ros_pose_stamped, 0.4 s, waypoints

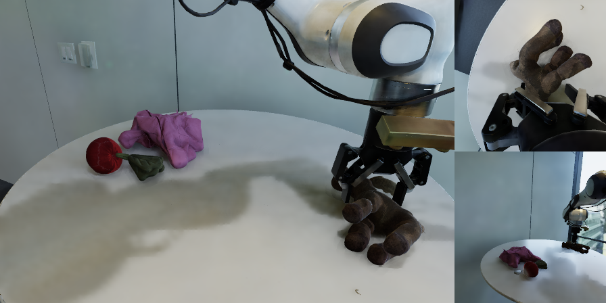R 456 -430 40, -3 1 -100, -36 93 2, 87. Camera -64 -363 352, 84 33 -44, 38 -92 3
pose: {position: {x: 0.4560, y: -0.4304, z: 0.0397}, orientation: {x: 0.186, y: -0.982, z: -0.010, w: 0.014}}
gripper: {position: 0.0871}

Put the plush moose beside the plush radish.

pose: {position: {x: 0.4601, y: -0.4331, z: 0.0322}, orientation: {x: 0.189, y: -0.982, z: -0.003, w: 0.002}}
gripper: {position: 0.0872}
